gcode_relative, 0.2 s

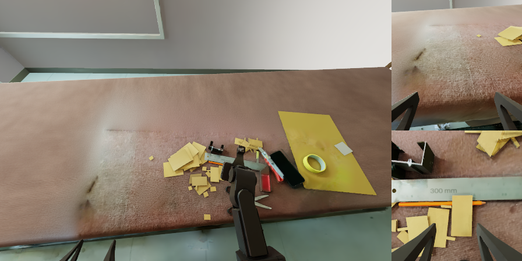R 624 -182 42, 44 -5 -90, -23 -97 -6, 53. L 380 287 75, 94 0 -35, -2 -100 -3, 99. Camera 426 -17 658, 55 -2 -84, -1 -100 1

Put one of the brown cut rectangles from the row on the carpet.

T1 G91 G1 X1.7 Y0.9 Z-1.8 A0.2 B0.2 C0.0 S54.4
T2 G91 G1 X-0.1 Y1.4 Z0.4
